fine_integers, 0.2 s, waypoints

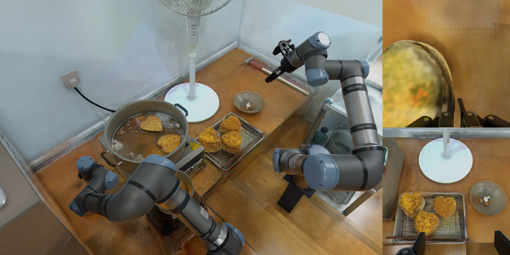R 373 -429 548, 49 -2 -87, 0 -100 3, 87. L 704 447 54, 0 0 -100, 4 -100 0, 10. Camera -78 540 1390, 45 -44 -78, -69 -72 0
37335,-42914,54828,30143,141,7859,8732,70354,44735,5437,31389,648,-33,1003

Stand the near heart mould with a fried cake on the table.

37335,-42914,54827,30144,142,7859,8734,70307,44713,8245,31388,630,-40,1720
